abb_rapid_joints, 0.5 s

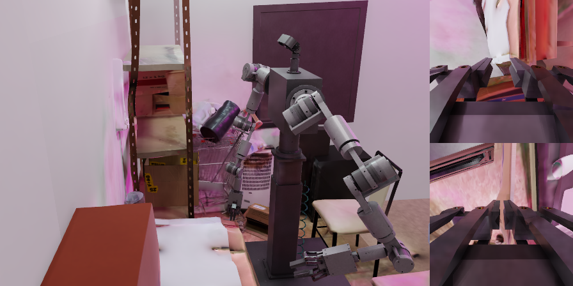R joints 105 -81 -142 -32 28 29 -26, 162 -412 -286, 11 -4 -99, 95 -29 12, 6. L joints 124 42 1 -57 92 105 -89, 106 690 164, 89 -25 -38, -36 10 -93, 31. Camera 514 1774 1060, -10 -93 -34, -99 11 0
T_ROB_R: MoveAbsJ [104.7,-81.2,-142.4,-31.9,27.8,28.9,-26.4], vmax, fine, tool0;
T_ROB_R: g_MoveTo 5.9;
T_ROB_L: MoveAbsJ [123.8,41.7,0.5,-57.2,92.2,104.6,-89.2], vmax, fine, tool0;
T_ROB_L: g_MoveTo 31.0;

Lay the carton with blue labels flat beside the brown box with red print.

T_ROB_R: MoveAbsJ [104.8,-81.0,-142.5,-31.0,30.7,28.1,-28.0], vmax, fine, tool0;
T_ROB_R: g_MoveTo 0.0;
T_ROB_L: g_MoveTo 31.7;
